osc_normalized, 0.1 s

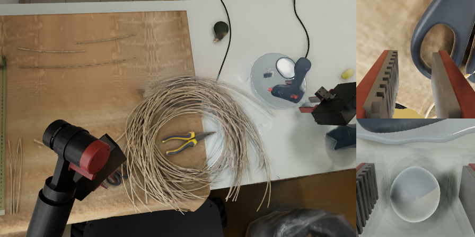R 494 -498 22, 30 21 -93, 57 -82 0, 43. L 341 134 30, -23 -17 -96, 59 -81 0, 17. Camera 292 71 792, 25 -18 -95, -14 -98 15

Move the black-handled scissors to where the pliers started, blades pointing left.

[0.000, 0.001, -0.008, 0.000, 0.000, 0.000, -0.22, -0.002, -0.001, -0.002, 0.000, 0.000, 0.000, 0.49]
